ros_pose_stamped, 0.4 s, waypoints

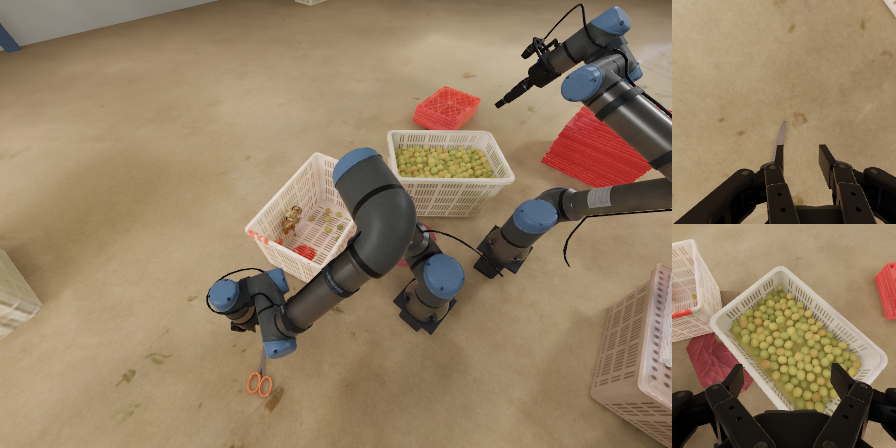R 342 -304 601, 49 15 -86, 26 -96 -2, 88. L 232 753 145, -2 -7 -100, -26 -96 7, 37. Camera -135 668 1096, 51 -31 -80, -52 -86 0
right_pose: {position: {x: 0.3416, y: -0.3044, z: 0.6013}, orientation: {x: -0.956, y: -0.126, z: -0.261, w: 0.043}}
right_gripper: {position: 0.0876}
left_pose: {position: {x: 0.2316, y: 0.7529, z: 0.1445}, orientation: {x: 0.991, y: -0.131, z: -0.003, w: 0.036}}
left_gripper: {position: 0.0368}

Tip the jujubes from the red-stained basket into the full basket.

right_pose: {position: {x: 0.3139, y: -0.4058, z: 0.6013}, orientation: {x: -0.956, y: -0.126, z: -0.261, w: 0.043}}
left_pose: {position: {x: 0.2950, y: 0.7020, z: 0.2493}, orientation: {x: 0.999, y: 0.032, z: 0.001, w: 0.035}}
left_gripper: {position: 0.0479}
